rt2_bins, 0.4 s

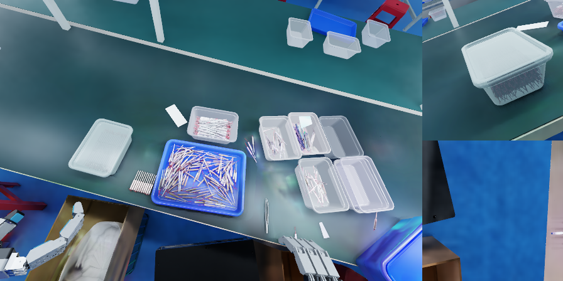R 166 -193 30, 9 9 -99, -70 72 0, 108, tips -101 -44 147, -142 -172 142, -114 -189 139, -85 -206 137. L 391 472 107, 94 -1 -35, -1 -100 1, 107, tips -104 45 145, -136 173 142, -106 187 141, -75 199 139. Camera 348 62 631, 41 -12 -90, -9 -99 10

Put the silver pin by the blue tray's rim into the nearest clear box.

0 160 73 132 116 117 166 115 128 122 126 141 145 131 140 146 130 140 147 130 128 128 128 128 128 128 64 128 128 128 128 128 128 128 128 128 128 128 128
